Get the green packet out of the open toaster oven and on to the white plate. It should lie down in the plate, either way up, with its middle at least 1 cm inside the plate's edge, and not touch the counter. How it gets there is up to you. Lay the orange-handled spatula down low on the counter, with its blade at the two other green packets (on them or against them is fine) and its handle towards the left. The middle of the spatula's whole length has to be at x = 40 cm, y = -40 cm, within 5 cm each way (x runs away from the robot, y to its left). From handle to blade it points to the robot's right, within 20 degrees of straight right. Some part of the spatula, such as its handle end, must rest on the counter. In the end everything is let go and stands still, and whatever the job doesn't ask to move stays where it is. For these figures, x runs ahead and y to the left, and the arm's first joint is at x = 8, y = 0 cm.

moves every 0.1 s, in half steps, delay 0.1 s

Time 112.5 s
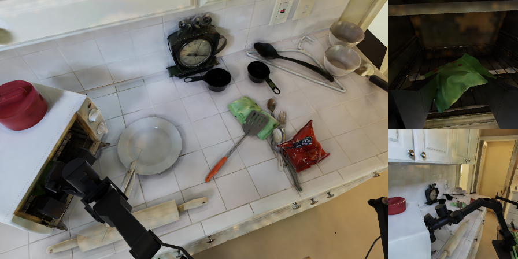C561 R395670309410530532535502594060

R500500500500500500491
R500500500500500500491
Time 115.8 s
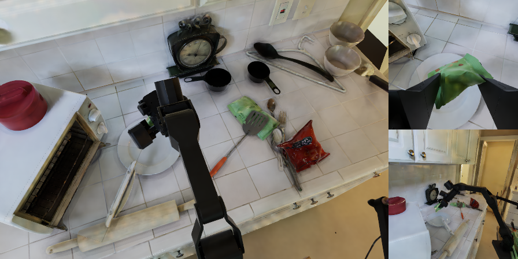C561 R467662349455575549576503565054

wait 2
R499510503
R496540505
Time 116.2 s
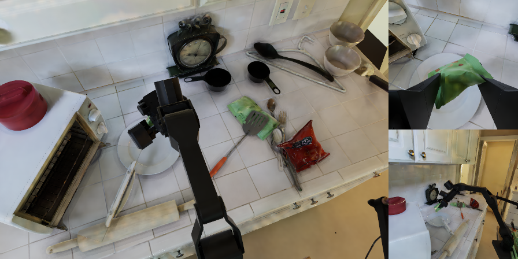C561 R467662349455575549575503566054

R497578506
R501598502
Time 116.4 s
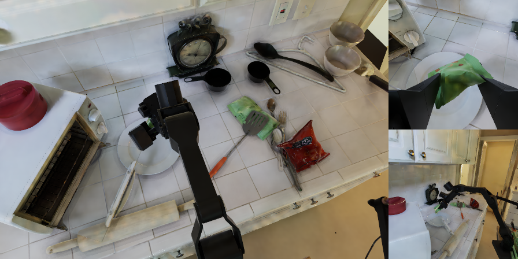C561 R467667350455575549575503566054

R502592495
R503558494
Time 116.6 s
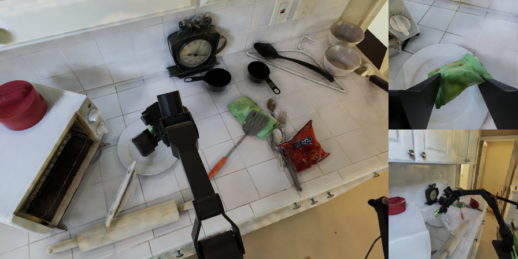C561 R467677349455575548575503566054

R503526496
R501506497500500500506
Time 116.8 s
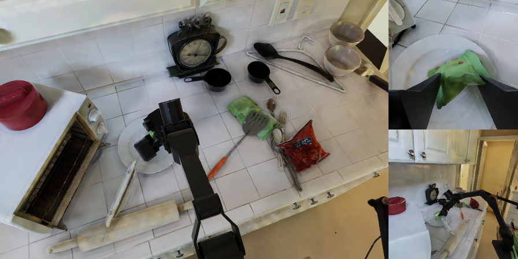C561 R467682349455575549575503566053

hold
hold
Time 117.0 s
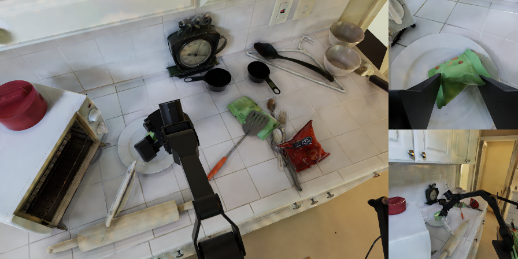C561 R467682348455575549575503566053

hold
R500500500500500500520
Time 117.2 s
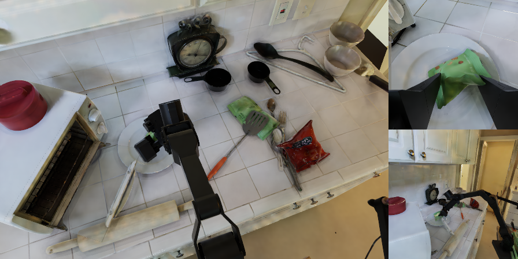C561 R467682348455575549575503566053

R500500500500500500520
R500500500500500500511
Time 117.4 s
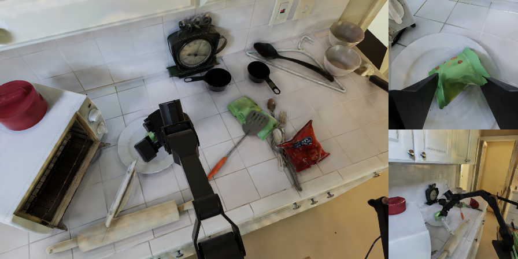C561 R467682348455575549575503566068

hold
hold
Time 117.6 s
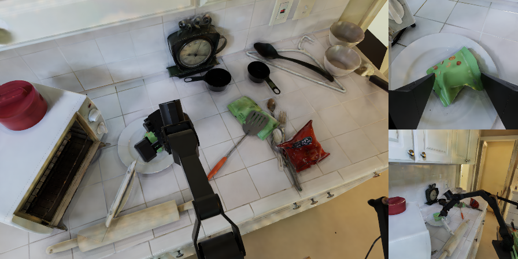C561 R467682348455575549575503566072

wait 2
R503484496
R508468493
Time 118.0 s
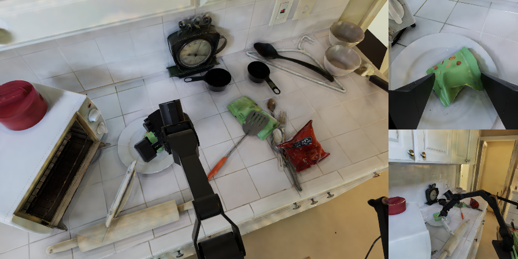C561 R467682348455575549575503566072

R511442487
R516422484
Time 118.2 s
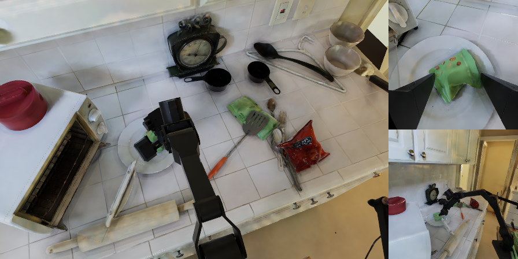C561 R468679348455575548575503566072

R514424483
R513432486
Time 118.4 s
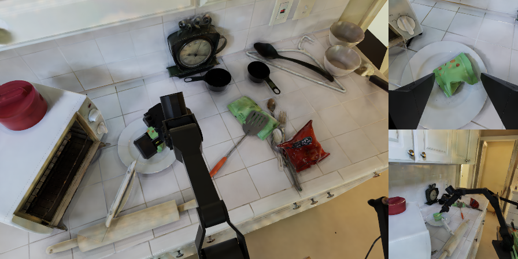C561 R469670346455575549576503565072

R509458491
R504476495
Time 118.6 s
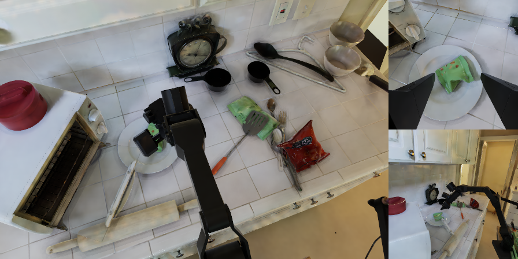C561 R471664345455575549576503565072

R501492497
hold
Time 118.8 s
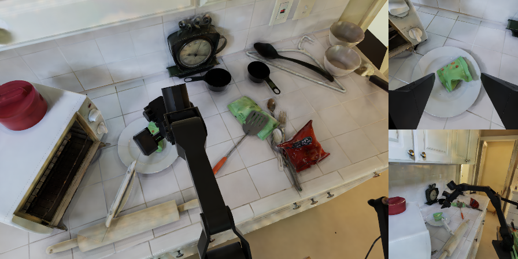C561 R471662345455575549576503565072

hold
hold
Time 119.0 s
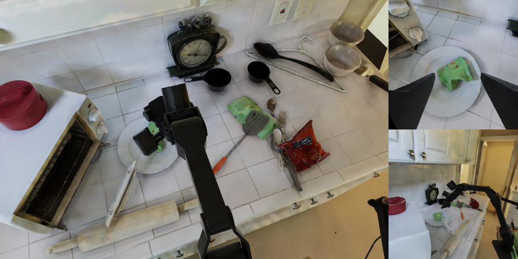C561 R471662345455575549576503565072

hold
hold
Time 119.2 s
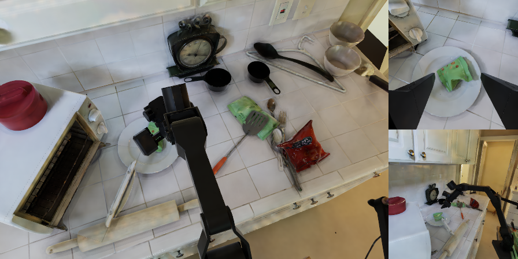C561 R471662345455575549576503565072

hold
hold
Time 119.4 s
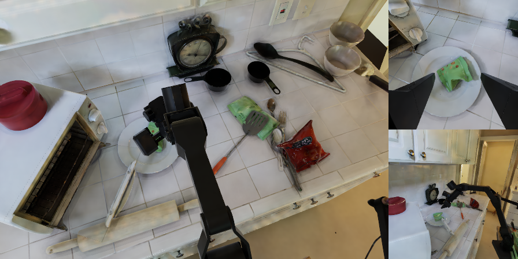C561 R471662345455575549576503565072

hold
hold
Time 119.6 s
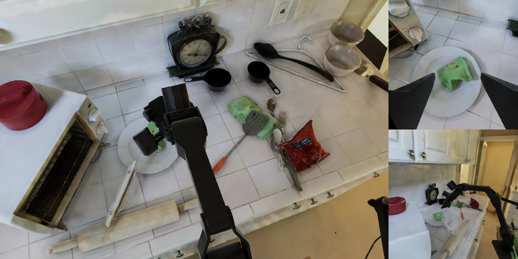C561 R471662345455575549576503565072

hold
hold
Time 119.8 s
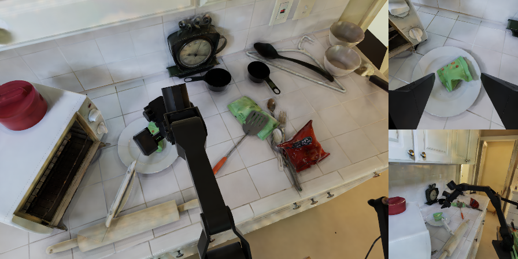C561 R471662345455575549576503565072

hold
hold
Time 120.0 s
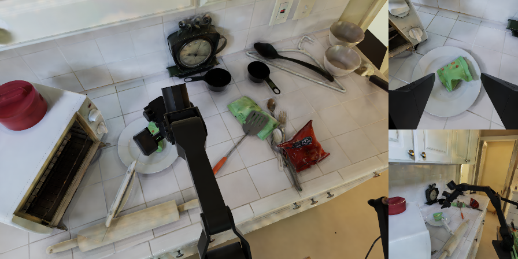C561 R471662345455575549576503565072

done
